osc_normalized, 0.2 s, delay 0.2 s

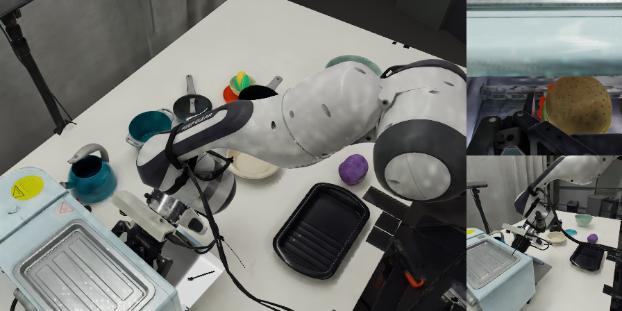R 631 318 95, 7 84 -54, 100 -8 0, 87. Camera 234 477 947, 37 -51 -78, -81 -58 0

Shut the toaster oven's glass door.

[-0.008, -0.175, 0.047, 0.000, 0.000, 0.000, -0.99]
